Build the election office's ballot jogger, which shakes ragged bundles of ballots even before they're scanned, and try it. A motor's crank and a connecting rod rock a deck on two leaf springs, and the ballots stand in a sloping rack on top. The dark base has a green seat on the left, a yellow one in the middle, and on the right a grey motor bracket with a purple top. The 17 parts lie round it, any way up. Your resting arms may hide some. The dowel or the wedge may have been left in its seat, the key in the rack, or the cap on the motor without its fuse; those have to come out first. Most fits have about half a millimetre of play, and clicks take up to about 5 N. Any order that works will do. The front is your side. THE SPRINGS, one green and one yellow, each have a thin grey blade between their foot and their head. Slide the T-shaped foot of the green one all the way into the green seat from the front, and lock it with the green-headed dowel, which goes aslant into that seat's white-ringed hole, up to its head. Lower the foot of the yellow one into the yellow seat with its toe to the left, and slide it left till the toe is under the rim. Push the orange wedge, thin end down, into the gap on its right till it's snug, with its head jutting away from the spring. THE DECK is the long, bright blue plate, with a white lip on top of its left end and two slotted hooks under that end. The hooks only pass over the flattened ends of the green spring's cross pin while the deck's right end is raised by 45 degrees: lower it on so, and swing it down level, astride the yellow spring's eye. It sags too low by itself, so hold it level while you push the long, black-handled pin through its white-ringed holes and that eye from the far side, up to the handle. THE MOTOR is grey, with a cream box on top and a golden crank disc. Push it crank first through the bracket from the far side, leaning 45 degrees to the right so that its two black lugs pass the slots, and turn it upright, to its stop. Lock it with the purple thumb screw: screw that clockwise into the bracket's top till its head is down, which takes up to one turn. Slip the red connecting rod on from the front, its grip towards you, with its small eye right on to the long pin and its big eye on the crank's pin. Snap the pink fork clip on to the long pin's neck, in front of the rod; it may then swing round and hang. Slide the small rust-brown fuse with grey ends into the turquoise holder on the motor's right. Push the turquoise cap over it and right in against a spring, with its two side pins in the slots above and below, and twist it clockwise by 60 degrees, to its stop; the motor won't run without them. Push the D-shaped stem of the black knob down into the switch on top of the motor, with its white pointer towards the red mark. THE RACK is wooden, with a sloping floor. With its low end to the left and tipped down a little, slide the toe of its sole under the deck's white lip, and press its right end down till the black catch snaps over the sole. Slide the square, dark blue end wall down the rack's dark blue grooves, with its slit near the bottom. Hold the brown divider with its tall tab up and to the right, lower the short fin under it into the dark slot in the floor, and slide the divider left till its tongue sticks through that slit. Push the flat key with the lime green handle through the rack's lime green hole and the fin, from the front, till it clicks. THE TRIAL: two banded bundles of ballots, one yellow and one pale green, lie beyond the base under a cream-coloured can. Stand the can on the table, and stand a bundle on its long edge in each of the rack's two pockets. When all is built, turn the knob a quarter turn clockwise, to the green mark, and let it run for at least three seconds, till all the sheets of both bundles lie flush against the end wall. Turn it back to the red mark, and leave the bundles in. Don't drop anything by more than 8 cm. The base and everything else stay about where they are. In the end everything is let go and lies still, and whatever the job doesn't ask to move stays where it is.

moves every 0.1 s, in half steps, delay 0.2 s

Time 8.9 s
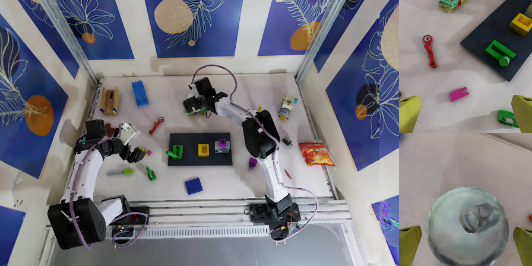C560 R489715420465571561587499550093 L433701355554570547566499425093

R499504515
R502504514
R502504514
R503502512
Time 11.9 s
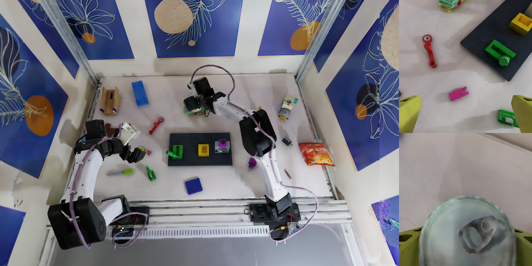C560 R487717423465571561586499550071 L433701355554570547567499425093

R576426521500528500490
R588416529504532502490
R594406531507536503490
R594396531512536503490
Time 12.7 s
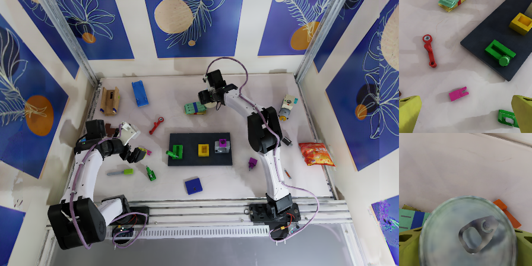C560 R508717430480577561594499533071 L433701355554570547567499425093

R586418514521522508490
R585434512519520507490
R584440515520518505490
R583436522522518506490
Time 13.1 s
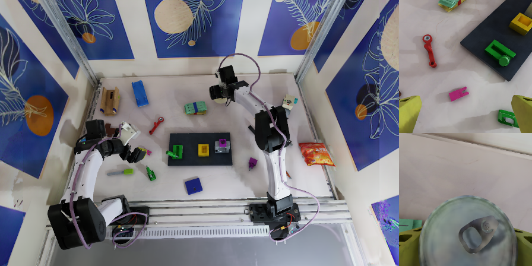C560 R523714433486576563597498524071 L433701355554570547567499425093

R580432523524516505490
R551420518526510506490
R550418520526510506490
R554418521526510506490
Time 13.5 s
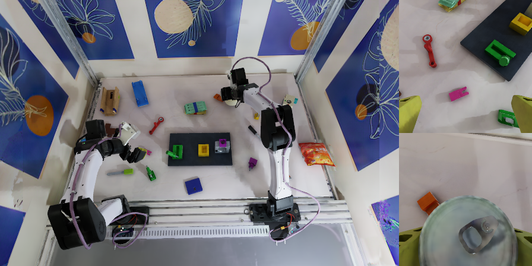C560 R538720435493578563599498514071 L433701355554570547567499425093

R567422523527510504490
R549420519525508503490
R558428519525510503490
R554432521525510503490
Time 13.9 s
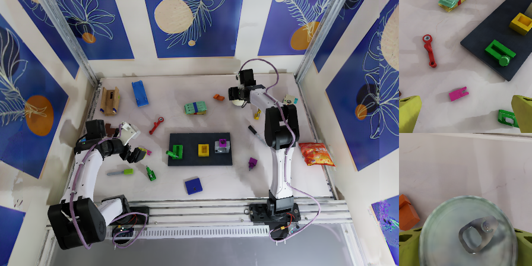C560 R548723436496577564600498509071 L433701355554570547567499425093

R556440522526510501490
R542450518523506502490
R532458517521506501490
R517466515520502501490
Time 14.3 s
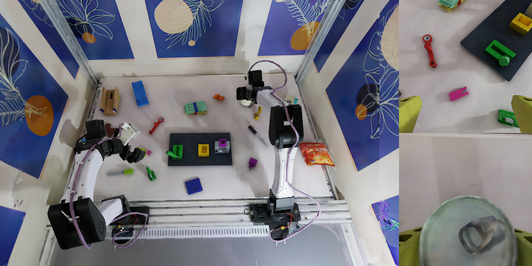C560 R558724438500576565600498502071 L433701355554570547567499425093

R504466511517500501490
R497472507515500501490
R496478505513500502490
R496484503511500501490
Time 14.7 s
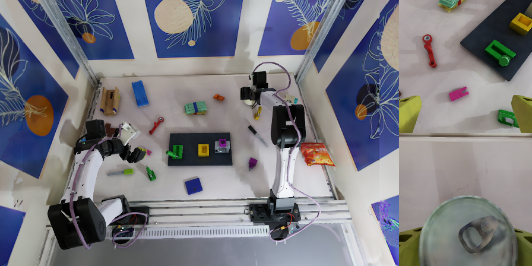C560 R562725439502573568600498500071 L433701355554570547567499425093

R496488498508500502490
R497494496
R496498494504500500490
R496498494
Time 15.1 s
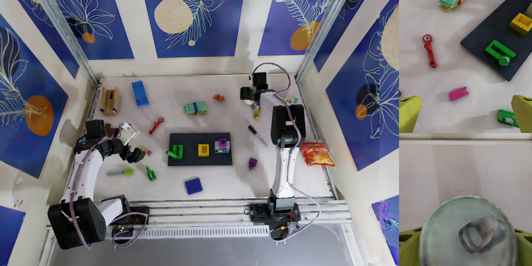C560 R562725440501572570600498500071 L433701355554570547567499425093

R497500492
R498502490
R498504490
R496504489
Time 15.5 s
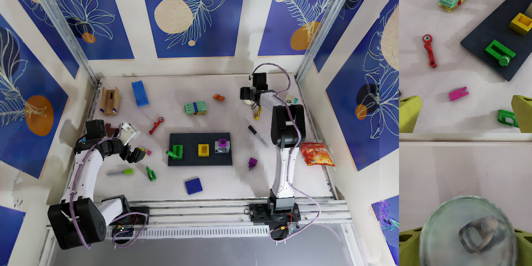C560 R562725440501571570600498500071 L433701355554570547567499425093

R499502488
R497502488
R497502488
R497502488
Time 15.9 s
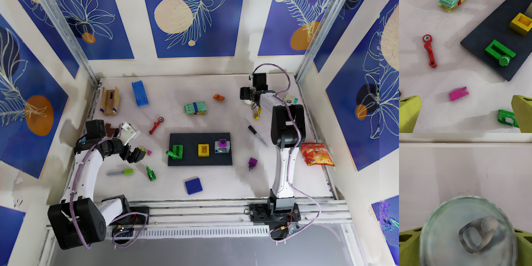C560 R562725441501570571600498500071 L433701355554570547567499425093

R498504486
R498504486
R500504487494500499490
R500504487491500500490
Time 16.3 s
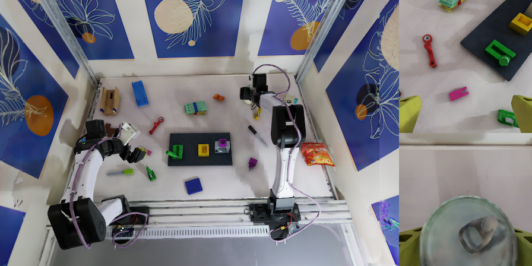C560 R562725441501569573600498500071 L433701355554570547567499425093

R500504487491500500490
R500504487491500500490
R501504489494500499490
R500504491
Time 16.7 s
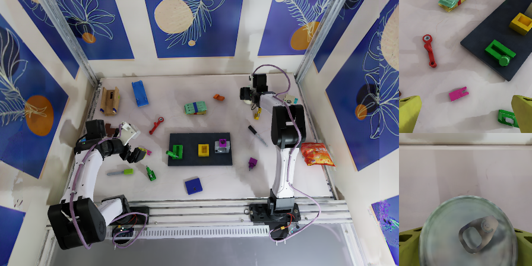C560 R562725440501569572600498500071 L433701355554570547567499425093

R500504496
R500504496
R501504498
hold
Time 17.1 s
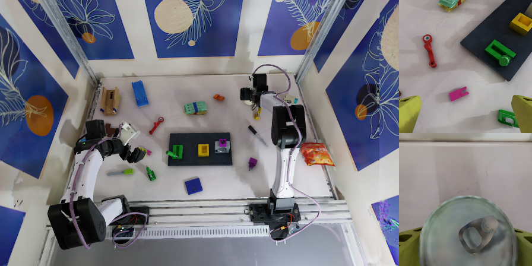C560 R562725440501570571600498500071 L433701355554570547567499425093

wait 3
R500502500498500499522
R500500500500500500522
R499500502500500500520
R498486513509500500500
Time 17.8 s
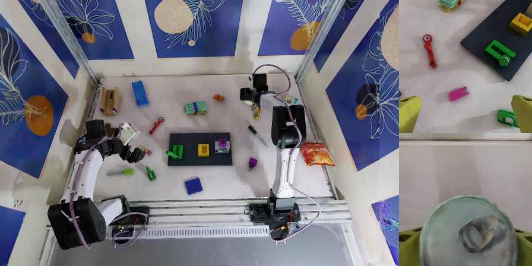C560 R562726438501572570600498500082 L433701355554570547567499425093

R499480517511500501500
R498478519513500502500
R494470508513500502500
R489462499513498502500
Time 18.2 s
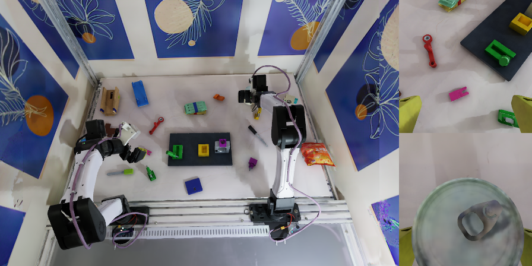C560 R562728436501575567600498500092 L433701355554570547567499425093

R491446487513498502500
R490420484517498501500
R489412490519498502500
R488418497519498502500
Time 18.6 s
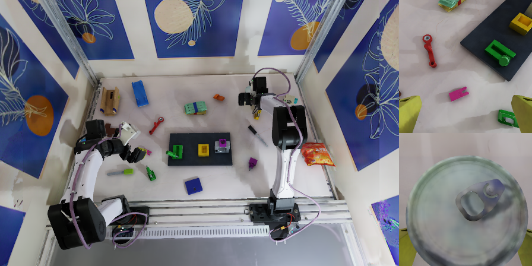C560 R563729432501576564600498501092 L433701355554570547567499425093

R487442505517498501500
R488466507513498502500
R487476509511498501500
R487472514511498501500
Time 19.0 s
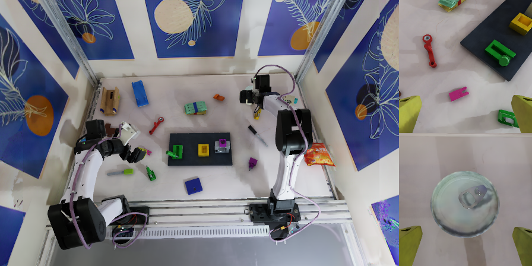C560 R563721430501574567600498500092 L433701355554570547567499425093

R486472515513498502500
R486470515513498502500
R488470516513498502500
R492472516513500502500
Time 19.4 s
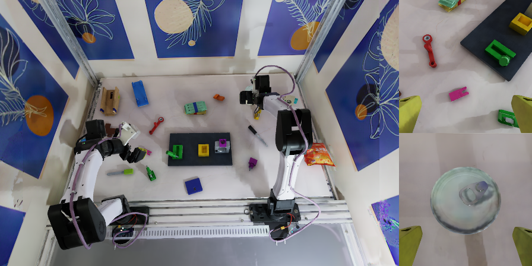C560 R563721429501574567600498501092 L433701355554570547567499425093

R497474516511500501500
R500480513511500501500
R500486509506502501500
R499492506
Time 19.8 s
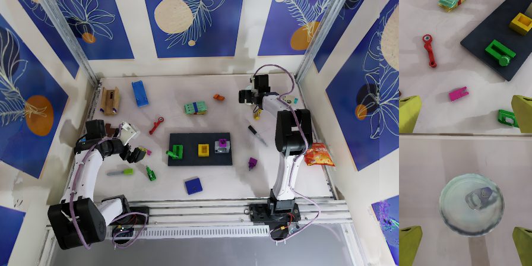C560 R561719430500572569600498502092 L433701355554570547567499425093

R501500503
hold
hold
R501500485496492498500 L506506496497504505460
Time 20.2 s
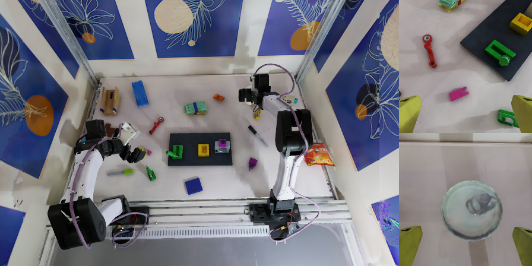C560 R561717431500571571600498502092 L433701355554570547567499425093

R499498469493484497500 L511512492492508512460
R495492440488474497500 L518516491487514518479
R491488416486466496500 L524516491485520522500
R490492413484466497500 L520512496487520523500
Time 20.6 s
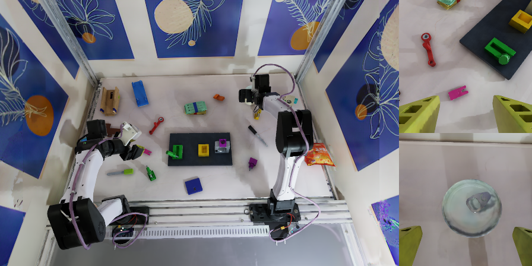C560 R561716430499571571600497504092 L433702354553572545566499424054

R491498407481466498500 L519510498489522523500
R495504404479466499500 L520510496489524523500
R496510392475464497500 L523510498488528525500
R498516415477472498500 L514510498491520520500
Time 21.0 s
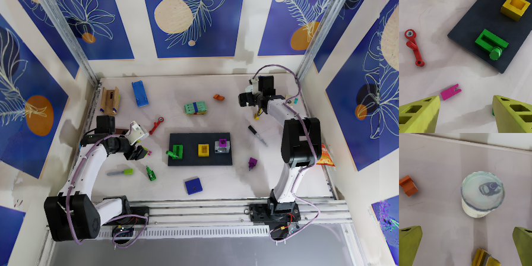C560 R558709419490571570598495518092 L438704353550580534558499418053

R495512413480470499500 L514510498492520521500
R494514406479468501500 L517510497492522521500
R494514391477466502500 L525508499491528523500
R492504387481464502500 L525510499491530524500
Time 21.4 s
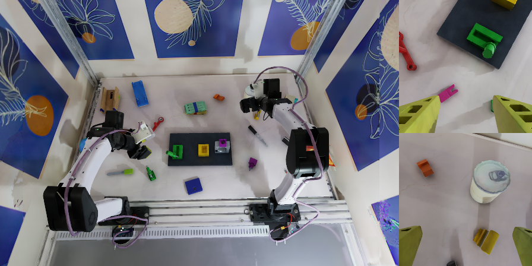C560 R557706409483573566595494531092 L441705353545585526549500413053

R488502386485462504500 L523510498490530526500
R486510385482462505500 L521512497490530526500
R486518385484462506500 L520512496492530527500
R484522384483460507500 L520512494492530527500
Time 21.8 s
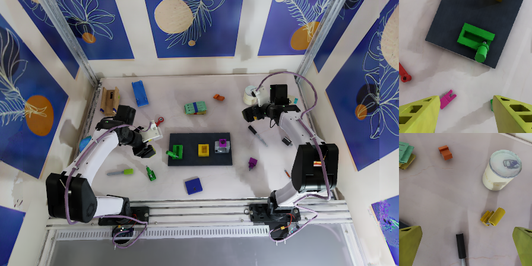C560 R557702395474574562589494544092 L447706353540590517537501407053

R483526381485460508500 L519512493492530527500
R483524381486460511500 L520512496492532525500
R482524380488462512500 L519512498492532525500
R480522380488462512500 L521512499494532526500
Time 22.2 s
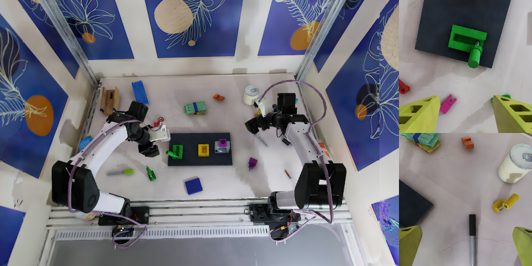C560 R556700381465573558582494558092 L451707353532594509523502403053

R481522387490466513500 L522514500496528522500
R480520398489470515500 L520518501498524519500
R483522410489476515500 L515518501497520516500
R481522423487478514500 L512516503498516514500
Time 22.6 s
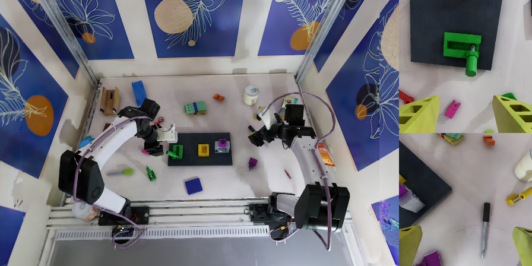C560 R556700368456571555573493568092 L456708353524597504510502400053

R486522436487484514500 L512520503498514510500
R489522448486490511500 L510522502498512508500
R490522455486494511500 L510526502497510507500
R491522458486496511500 L511528505497508505500
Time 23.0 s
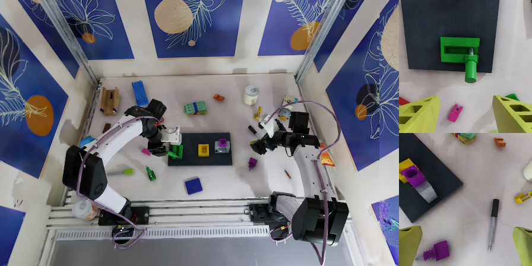C560 R556699361452569554568492573092 L458710353520598503504502400053

R493522463486496511500 L509526504500508504500
R491522467483496512500 L506524501498506504500
R490522471481494511500 L503528495497506505500
R488522470481494511500 L500532491495506506500
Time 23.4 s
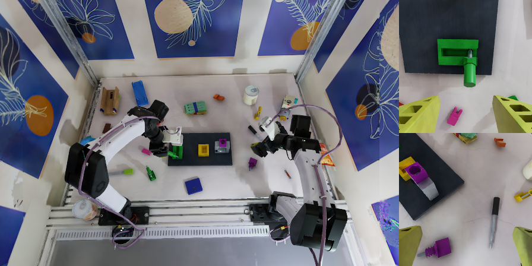C560 R556699359452568555568490572092 L459711354520598502503501400053

R489522472481496511500 L500530491495506506500
R489520472483496512500 L499526493495506506500
R490520475484496510500 L498524495495506506500
R492518480486496507500 L499524493495506506500
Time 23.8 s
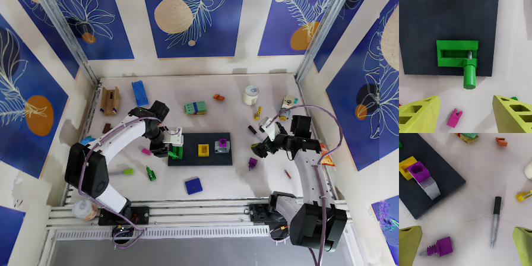C560 R556700358451568554568492573092 L460712353520598502502501400053

R493514488489498504500 L499524493495506506500
R496508494495500502500 L498520495496506505500
L499512497
L498506499
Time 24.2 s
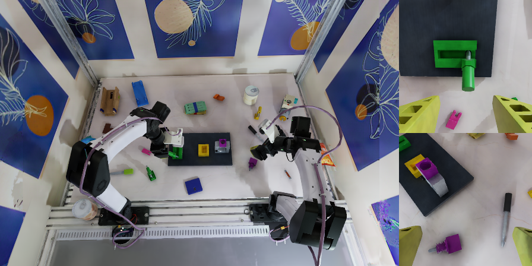C560 R555702355447570549567499574092 L460714353518598500501499400053

L500502500
hold
hold
hold
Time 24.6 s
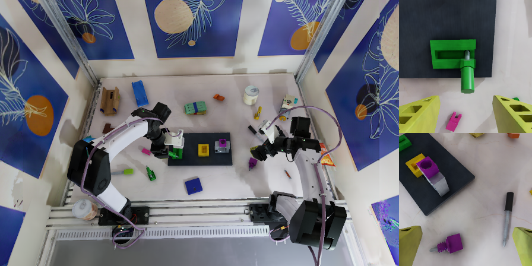C560 R555702355447570548567499574092 L460715353517598499499499400053

L503504504503498499500
L504506506
L506516507
L507524508504498497500
L508532506
L507532503
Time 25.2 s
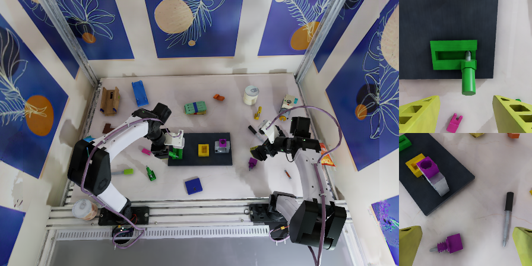C560 R555702355447570548567499574092 L460717353517598500499500400053

L508522506
L508516506
L506514505
L505516503500496500500
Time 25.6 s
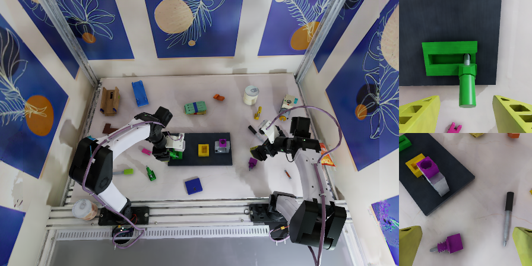C560 R555702355447570548567499574092 L460722353517598500498500400053

L504516500
L504516500
L501512498497496501500
L499510497
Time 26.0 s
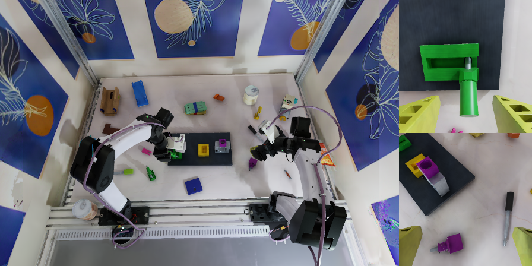C560 R555702355447570548567500574092 L461724353517598500498500400053

L501506498
hold
hold
hold
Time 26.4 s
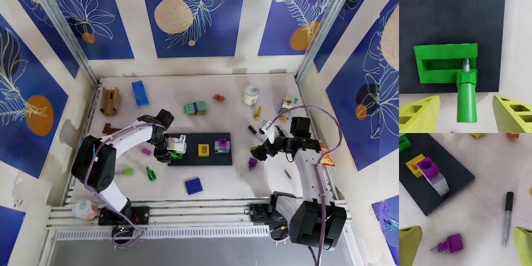C560 R555702355447570549567499574092 L461726352517599499497500400053

L500500500498494499460
L500500500498496499460
L500500500498496499466
L500500500500498500483
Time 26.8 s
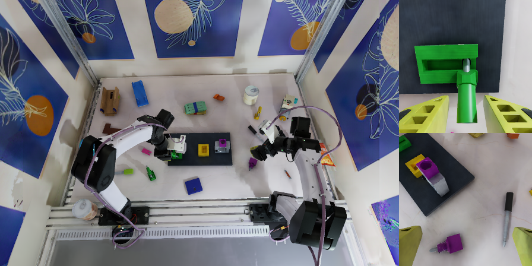C560 R555702355447570549567499574092 L461726352517599499498500400025

L500500500500498500484
L500500500500498500484
hold
hold
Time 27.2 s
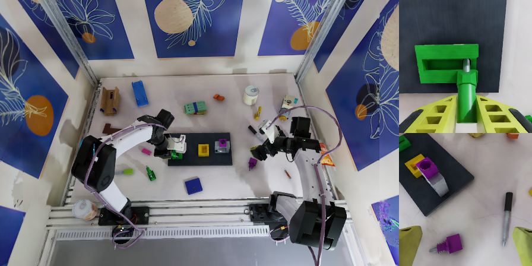C560 R555702355447570549567499574092 L461726352517599499499499400016

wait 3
L496500500
L494498499
L490496498499500502490
L487492498
L485488499
L483484499
L478478496497502501490
L474474494
L468466493
L461458493
L459452494500504504490
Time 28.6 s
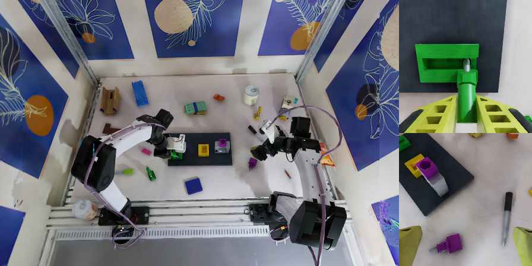C560 R555702355448570549567499574092 L461725352519598498500498400016

L457450493499506506490
L459450494499506506490
L460452496502504505490
L465456499502504505490
